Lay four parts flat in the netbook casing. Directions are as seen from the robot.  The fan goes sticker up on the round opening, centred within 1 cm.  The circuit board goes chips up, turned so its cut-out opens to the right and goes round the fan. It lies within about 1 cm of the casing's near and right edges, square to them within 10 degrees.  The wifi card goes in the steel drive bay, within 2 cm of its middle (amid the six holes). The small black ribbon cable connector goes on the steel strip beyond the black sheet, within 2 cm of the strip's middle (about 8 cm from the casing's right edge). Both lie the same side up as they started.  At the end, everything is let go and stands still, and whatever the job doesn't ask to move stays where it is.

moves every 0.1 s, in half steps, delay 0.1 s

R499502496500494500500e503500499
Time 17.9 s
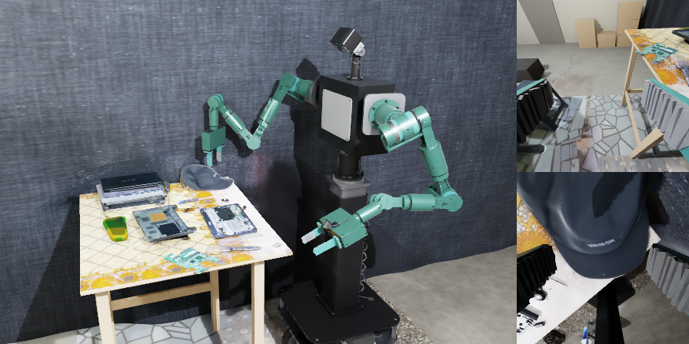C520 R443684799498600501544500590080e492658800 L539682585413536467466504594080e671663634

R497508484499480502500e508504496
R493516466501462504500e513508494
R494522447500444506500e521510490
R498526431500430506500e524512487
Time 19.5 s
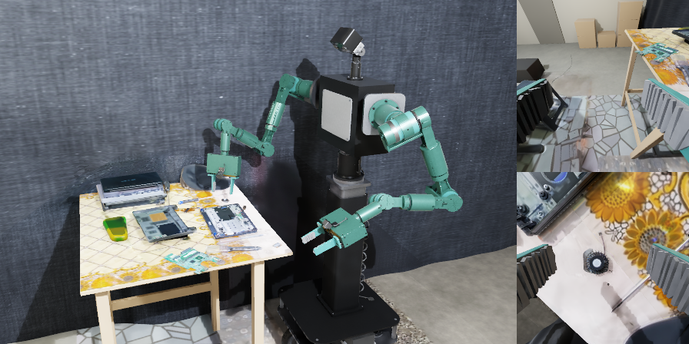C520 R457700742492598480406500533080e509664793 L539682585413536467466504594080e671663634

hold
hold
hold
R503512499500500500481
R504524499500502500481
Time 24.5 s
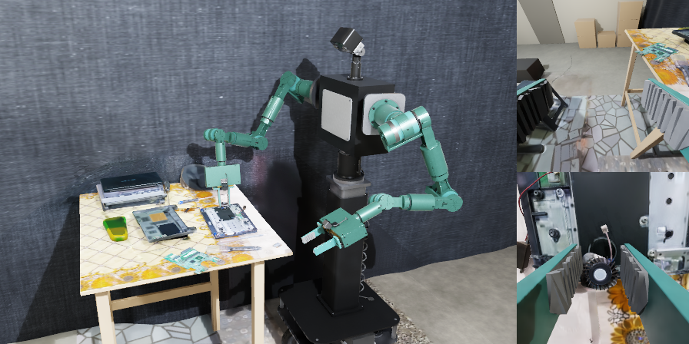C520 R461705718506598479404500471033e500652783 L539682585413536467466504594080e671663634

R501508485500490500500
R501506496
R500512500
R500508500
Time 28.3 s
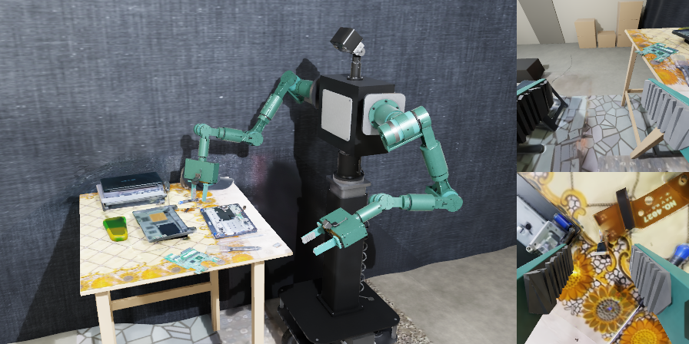C520 R432701725488597477412500547050e495647782 L539682585413536467466504594080e671663634

R501524503500498500488
R503528503500498500494
R503528503500496500490
R501526503500496500490
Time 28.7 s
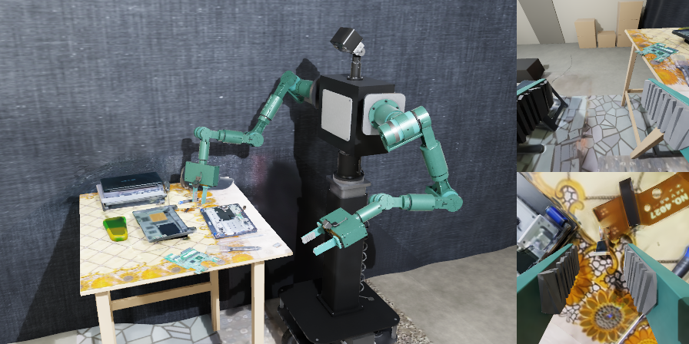C520 R432706726488597477411500546037e495649783 L539682585413536467466504594080e671663634

R501526503500498500495
R501516503
R502512501
R500514500
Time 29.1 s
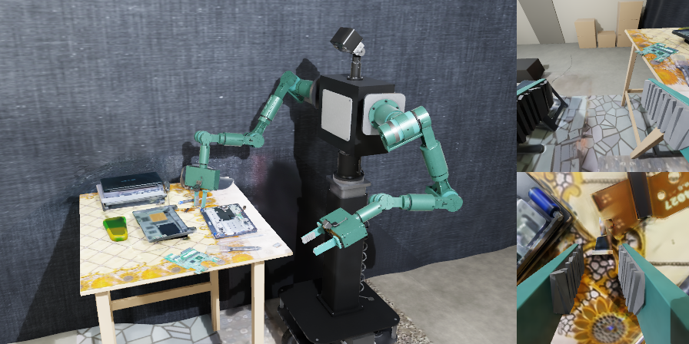C520 R432710726488597477411500545030e496650784 L539682585413536467466504594080e671663634

R500508500
hold
R500502500500500500485
R500502500500500500485
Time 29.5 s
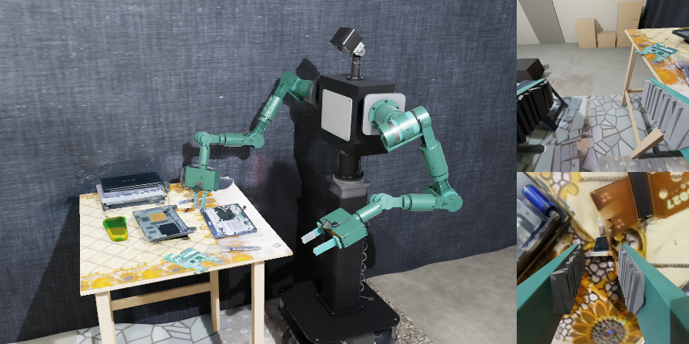C520 R432711726488597477411500545026e496650784 L539682585413536467466504594080e671663634

R502500501500500500492
hold
hold
hold
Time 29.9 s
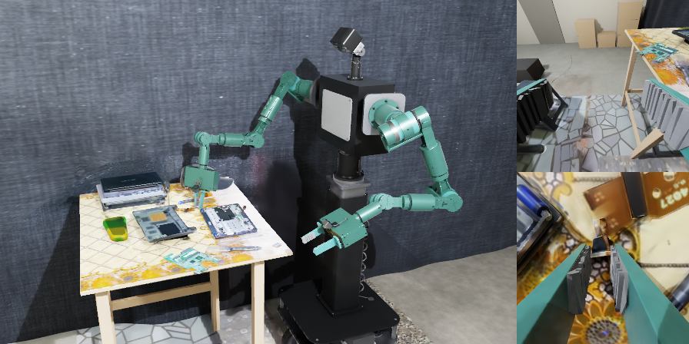C520 R431711727487596477411499545017e496651785 L539682585413536467466504594080e671663634

R508500503
R512498507
R509498505
R511486506
R515474505
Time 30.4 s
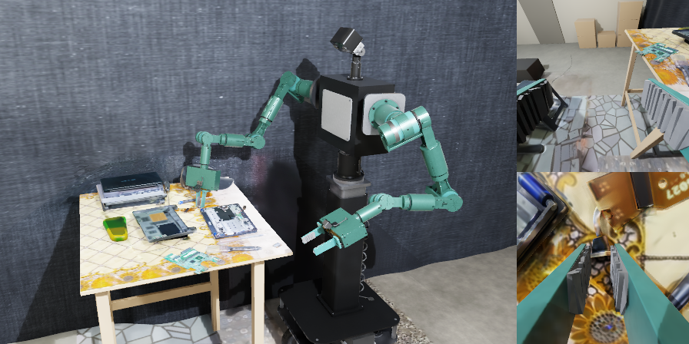C520 R433711728488597477411499545017e497652785 L539682585413536467466504594080e671663634

R511468504
R508464503
R504478501
R500494500
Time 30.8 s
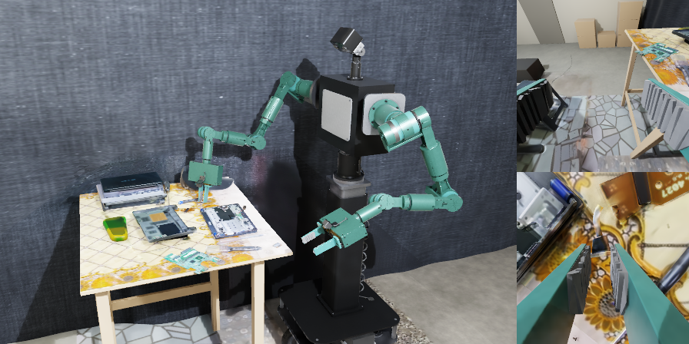C520 R435705729488597477411500545017e498653785 L539682585413536467466504594080e671663634

hold
hold
R506498489500498500500
R512498479
R513498475500496500500
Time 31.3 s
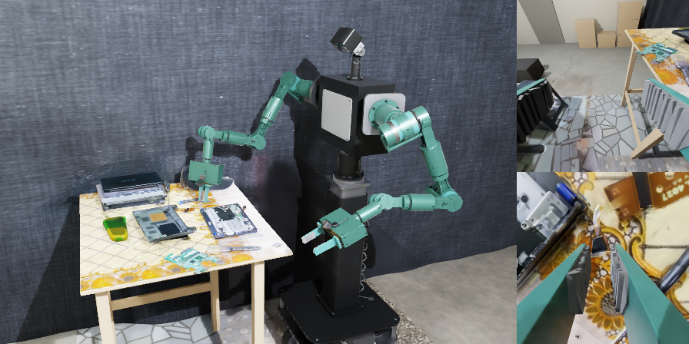C520 R437705728489597477410500544017e498652784 L539682585413536467466504594080e671663634

R513500475
R509500480
R509498480500496500500
R513498477
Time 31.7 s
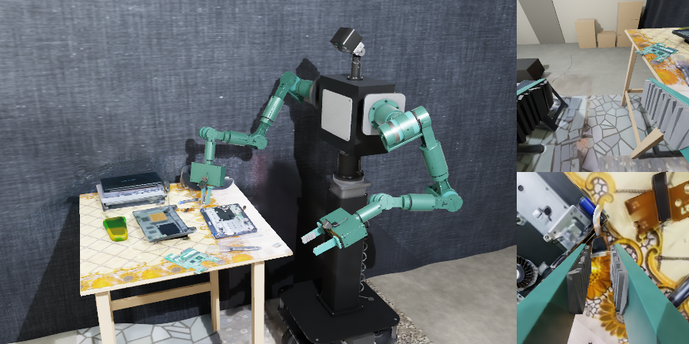C520 R439705723490597477409500542017e499651782 L539682585413536467466504594080e671663634

R514498473499496502500
R513500475
R513500475500496500500
R514500473
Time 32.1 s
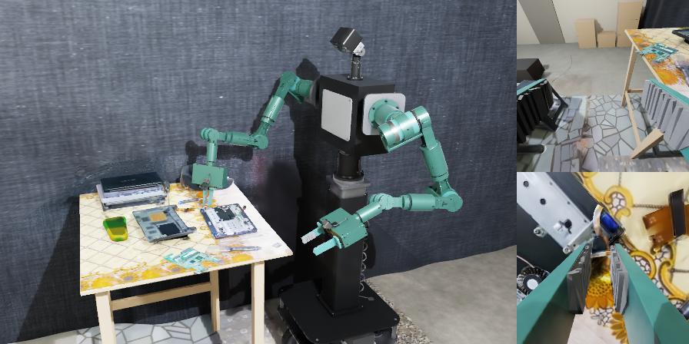C520 R442705718490597477408500540017e501650779 L539682585413536467466504594080e671663634

R510498478
R511498481500498500500e494494498
R513500477500496500500e494494500
R513500475
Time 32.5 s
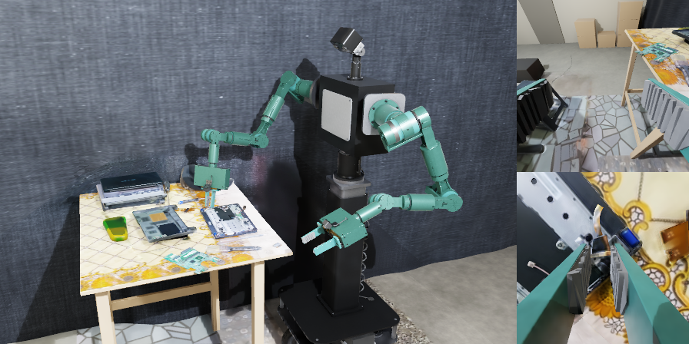C520 R445705713491597477407500538017e501649777 L539682585413536467466504594080e671663634

R511500474500496500500
R513500475
R513498475499496502500
R509498482
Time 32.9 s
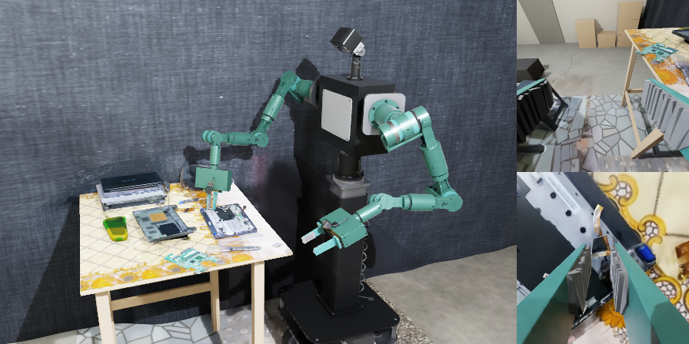C520 R448705708491597477407500536017e501647775 L539682585413536467466504594080e671663634

R508504484
R509510480500498500500e492492499
R513510477e489490500
R505508487
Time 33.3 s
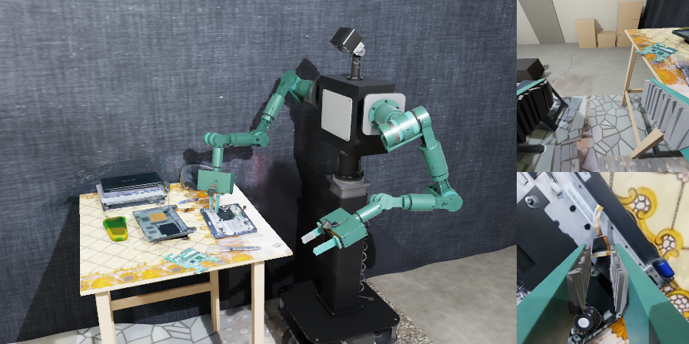C520 R451706704491597476406500534017e501646774 L539682585413536467466504594080e671663634

R499510497
R500506500
hold
R500500500500498500509
